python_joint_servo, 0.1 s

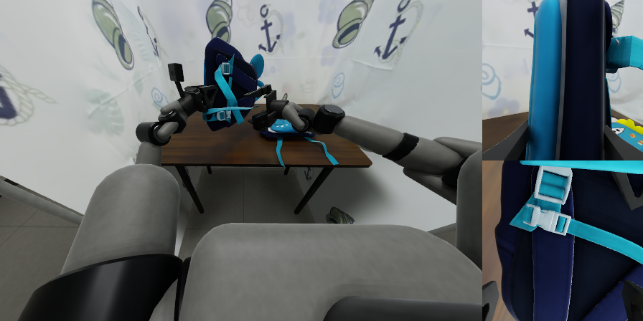R joints -41 53 -43 -126 -28 -6 -17, 533 34 204, 53 82 -22, 11 19 98, 89. L joints 1 30 19 -137 57 32 -19, 573 170 257, 77 -60 21, -63 -76 16, 43. Torso joints 442. Base. Camera 62 62 426, 69 0 -72, 1 -100 0
right.servo_j([-0.712, 0.931, -0.744, -2.198, -0.494, -0.097, -0.296])
right.gripper.move(0.089)
left.servo_j([0.019, 0.530, 0.332, -2.396, 1.003, 0.558, -0.336])
left.gripper.move(0.043)
torso.move(0.442)
base.move(0.000, 0.000, 0.000)

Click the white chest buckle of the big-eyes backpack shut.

right.gripper.move(0.090)
left.gripper.move(0.000)
base.move(-0.007, -0.004, 0.020)
